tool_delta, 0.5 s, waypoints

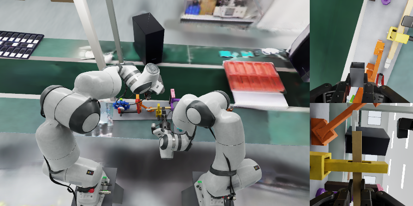R 90 1068 613, -4 -1 100, -7 -100 -1, 17. L -39 974 670, -12 97 20, 24 22 -94, 24. Camera 1185, 2 85 53, 100 -2 0

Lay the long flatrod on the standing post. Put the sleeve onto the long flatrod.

R499495499500499505484 L500500500501500499476
